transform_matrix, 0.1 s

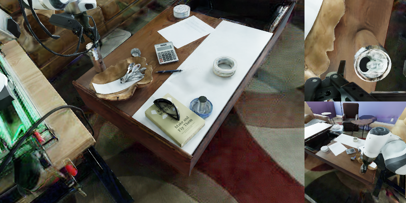R 396 239 163, -1 -1 -100, -32 95 0, 82. Camera 148 -593 716, 34 52 -79, 76 -65 -10
matrix: -0.948 -0.318 -0.008 0.396 -0.318 0.948 -0.007 0.239 0.010 -0.004 -1.000 0.163; gripper: 0.082

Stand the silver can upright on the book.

matrix: -0.948 -0.317 0.000 0.400 -0.317 0.948 -0.004 0.241 0.001 -0.004 -1.000 0.133
